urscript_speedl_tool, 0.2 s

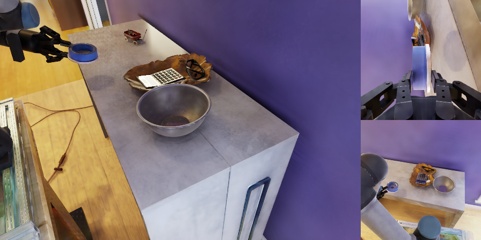R -423 323 809, 96 24 -11, -24 97 2, 30. Camera 440, -4 64 77, 100 6 0

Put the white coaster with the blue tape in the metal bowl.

speedl(in_tool([0.004, -0.012, 0.018, -0.05, -0.01, -0.01]), a=5)
rq_move(254)
